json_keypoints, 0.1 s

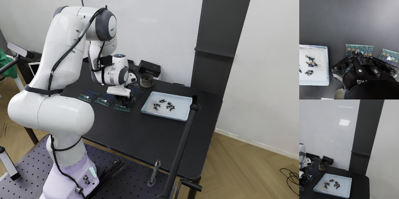R 557 101 25, 0 0 -100, -15 99 0, 16. Camera -285 -437 862, 71 31 -63, 39 -92 -1
{"arm": {"points": [557.9, 101.4, 145.2, 560.2, 83.5, 25.2, 554.7, 119.5, 25.2]}}

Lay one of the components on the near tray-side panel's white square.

{"arm": {"points": [557.5, 101.0, 147.3, 558.4, 91.2, 27.3, 555.4, 111.0, 27.3]}}
